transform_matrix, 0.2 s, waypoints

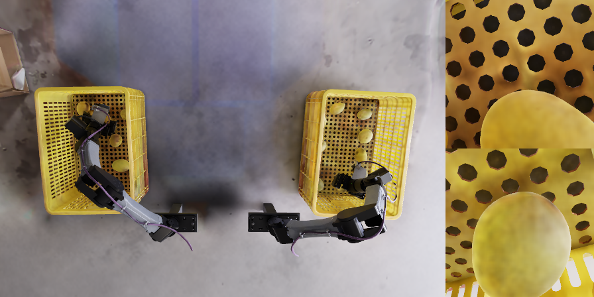R 115 -543 76, -29 9 -95, -41 -91 4, 82. L 424 528 49, 42 1 -91, -34 -93 -17, 83. Camera 489 -1 1500, -14 0 -99, 0 -100 0
right matrix: 0.868 -0.406 -0.287 0.115 -0.397 -0.913 0.089 -0.543 -0.298 0.037 -0.954 0.076; gripper: 0.082
left matrix: 0.841 -0.337 0.423 0.424 -0.376 -0.926 0.010 0.528 0.388 -0.168 -0.906 0.049; gripper: 0.083

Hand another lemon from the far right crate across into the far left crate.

right matrix: 0.883 -0.386 -0.268 0.116 -0.389 -0.920 0.047 -0.549 -0.264 0.063 -0.962 0.045; gripper: 0.083
left matrix: 0.844 -0.338 0.416 0.422 -0.371 -0.928 -0.002 0.525 0.387 -0.153 -0.909 0.048; gripper: 0.084
